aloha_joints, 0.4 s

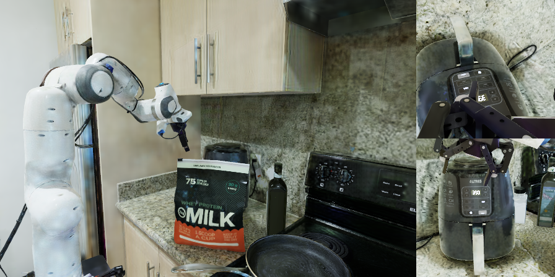R joints 6 2 21 -111 -11 140 63, 618 289 320, 44 13 -89, 44 83 34, 88. Camera -47 -737 546, 61 78 -15, 79 -62 0
[0.096, 0.039, 0.368, -1.935, -0.186, 2.444, 1.098, 1.00]

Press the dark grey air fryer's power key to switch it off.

done
